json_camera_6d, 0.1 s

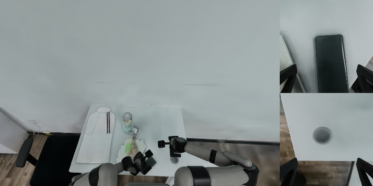R 229 389 1002, 4 66 75, 4 -75 66, 89. L 46 494 1044, 48 30 83, 58 60 -55, 89. Camera 1180, -3 -66 -75
{"right": {"position": [0.229, 0.389, 1.002], "rotation": [-0.998, -0.004, 0.055, 0.039, -0.753, 0.657], "gripper": 0.089}, "left": {"position": [0.046, 0.494, 1.044], "rotation": [0.664, -0.739, -0.113, 0.577, 0.602, -0.552], "gripper": 0.089}}

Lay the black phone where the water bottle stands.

{"right": {"position": [0.230, 0.388, 1.003], "rotation": [-0.998, -0.004, 0.055, 0.039, -0.753, 0.656], "gripper": 0.089}, "left": {"position": [0.054, 0.505, 1.047], "rotation": [0.629, -0.769, -0.115, 0.614, 0.582, -0.534], "gripper": 0.089}}
